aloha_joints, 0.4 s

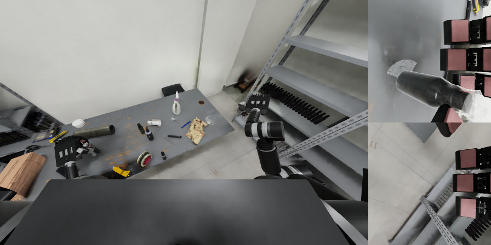R joints 130 -77 -110 -104 -39 73 18, 626 -487 322, 76 15 -63, 16 -99 -4, 40, tips -23 92 160, -33 131 159, -39 153 137, -35 171 109. L joints 101 63 90 83 112 -42 37, 453 707 144, 89 -41 -18, -39 -91 15, 15, tips -21 -100 155, -30 -129 146, -40 -129 108, -39 -148 83. Torso joints 10. Base. Camera 113 -3 867, 61 -1 -79, 0 -100 1
[1.763, 1.101, 1.573, 1.455, 1.949, -0.728, 0.646, 0.13, -0.021, -0.100, 0.155, -0.030, -0.129, 0.146, -0.040, -0.129, 0.108, -0.039, -0.148, 0.083, 2.262, -1.345, -1.912, -1.819, -0.687, 1.280, 0.322, 0.34, -0.023, 0.092, 0.160, -0.033, 0.131, 0.159, -0.039, 0.153, 0.137, -0.035, 0.171, 0.109, 0.010, 0.000, 0.000, 0.000]

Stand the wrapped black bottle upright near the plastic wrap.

[1.581, 1.145, 1.669, 1.161, 1.929, -0.979, 0.342, 0.12, -0.021, -0.100, 0.155, -0.030, -0.129, 0.147, -0.040, -0.130, 0.108, -0.039, -0.148, 0.083, 2.262, -1.345, -1.912, -1.819, -0.687, 1.280, 0.322, 0.33, -0.023, 0.093, 0.160, -0.033, 0.130, 0.159, -0.040, 0.153, 0.136, -0.035, 0.170, 0.108, 0.010, 0.000, 0.000, -0.001]
